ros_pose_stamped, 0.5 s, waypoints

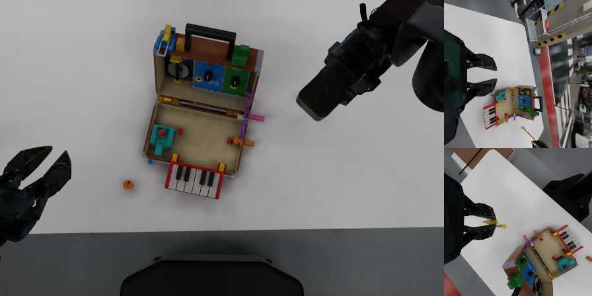R 535 -213 161, 0 -1 -100, 70 71 0, 14. L 398 272 198, 69 -19 -70, -26 -97 0, 25. Camera 303 -1 843, 17 -1 -98, 2 -100 2
right_pose: {position: {x: 0.5353, y: -0.2126, z: 0.1610}, orientation: {x: 0.381, y: 0.925, z: -0.004, w: 0.003}}
right_gripper: {position: 0.0140}
left_pose: {position: {x: 0.3979, y: 0.2719, z: 0.1978}, orientation: {x: 0.914, y: -0.121, z: 0.384, w: 0.052}}
left_gripper: {position: 0.0253}

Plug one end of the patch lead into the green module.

right_pose: {position: {x: 0.4724, y: -0.2775, z: 0.0611}, orientation: {x: 0.383, y: 0.924, z: -0.001, w: 0.003}}
right_gripper: {position: 0.0000}
left_pose: {position: {x: 0.3981, y: 0.2718, z: 0.1981}, orientation: {x: 0.914, y: -0.121, z: 0.384, w: 0.052}}
left_gripper: {position: 0.0258}
